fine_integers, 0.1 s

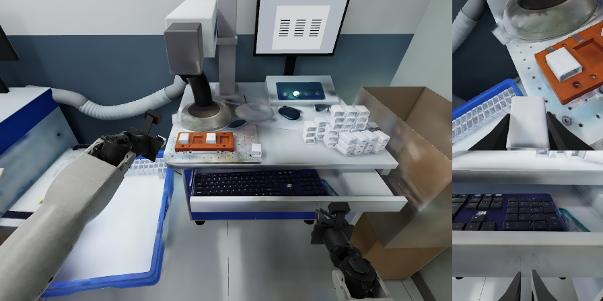R 558 -222 222, 97 0 -25, 0 -100 0, 9. L 745 289 355, 85 -18 -50, -35 -89 -28, 33. Base. Camera 155 61 800, 77 0 -64, 0 -100 0
55821,-22206,22243,-24784,26,-19281,947,74529,28943,35481,-25751,7067,-15423,3260,0,0,0

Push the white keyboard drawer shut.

56604,-21806,22107,-24737,-63,-19221,919,73169,30775,34825,-25824,8518,-14437,2227,-11,19,4
